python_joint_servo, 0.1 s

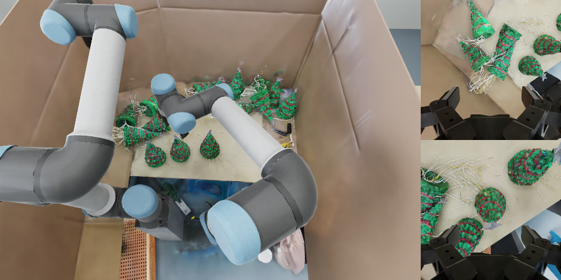R joints -151 -99 116 -107 -90 69, 292 102 224, 0 0 -100, -64 -76 1, 85. L joints -182 -95 81 -75 -89 40, 442 332 434, -3 1 -100, -67 -74 1, 85. Camera -193 -40 1051, 47 -1 -88, 0 -100 1
right.servo_j([-2.637, -1.731, 2.031, -1.866, -1.573, 1.202])
right.gripper.move(0.085)
left.servo_j([-3.174, -1.656, 1.420, -1.301, -1.556, 0.694])
left.gripper.move(0.085)

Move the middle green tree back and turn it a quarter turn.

right.servo_j([-2.636, -1.727, 2.036, -1.872, -1.572, 1.204])
right.gripper.move(0.084)
left.servo_j([-3.173, -1.653, 1.421, -1.296, -1.554, 0.695])
